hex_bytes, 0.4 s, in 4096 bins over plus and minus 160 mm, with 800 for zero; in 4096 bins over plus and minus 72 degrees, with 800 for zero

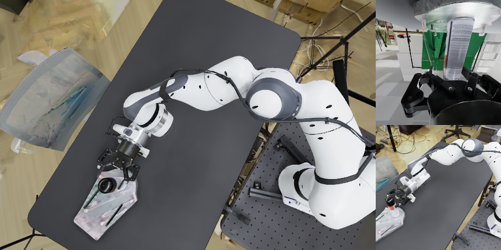R -283 833 -34, -48 -5 -87, 87 2 -49, 87. Camera 973, 0 98 21, 100 0 0

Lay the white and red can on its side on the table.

92D80682D7FA8A17FD00E
